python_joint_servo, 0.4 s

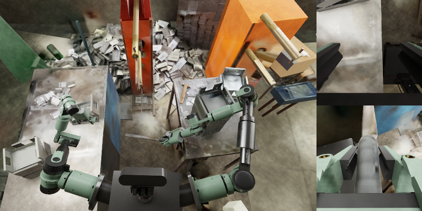R joints 5 63 -21 -115 59 31 46, 325 -83 127, 9 55 -83, 96 -26 -7, 31. L joints 43 71 -83 -111 -55 143 -53, 410 454 184, 1 0 -100, 0 -100 0, 75. Camera -104 -48 1385, 49 1 -87, 3 -100 1
right.servo_j([0.081, 1.093, -0.368, -2.007, 1.037, 0.538, 0.808])
right.gripper.move(0.031)
left.servo_j([0.747, 1.233, -1.446, -1.930, -0.952, 2.496, -0.932])
left.gripper.move(0.075)

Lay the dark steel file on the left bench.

right.gripper.move(0.000)
left.servo_j([0.701, 1.222, -1.336, -1.933, -0.999, 2.368, -0.827])
